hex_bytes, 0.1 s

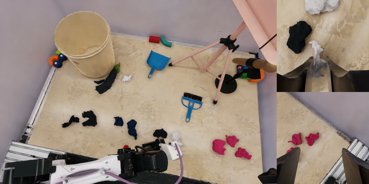R 434 513 -114, 78 45 43, 48 0 -88, 73. L 82 710 -11, 62 73 29, 32 11 -94, 21. Camera 755, 0 94 33, 100 0 0

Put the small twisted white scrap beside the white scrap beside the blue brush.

8007FC7FC8008008002F17CF7FF82D809805803CDB
